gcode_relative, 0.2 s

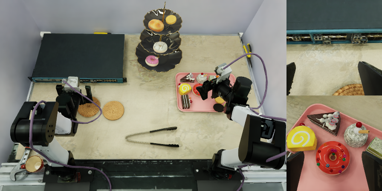R 368 -293 95, 83 44 -35, 47 -88 0, 82. L 369 299 53, 97 -2 -23, -2 -100 -3, 88. Camera -147 16 954, 47 -2 -88, -2 -100 1

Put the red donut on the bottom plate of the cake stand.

T1 G91 G1 X0.2 Y-0.2 Z0.6 A0.0 B-0.2 C0.0 S82.9
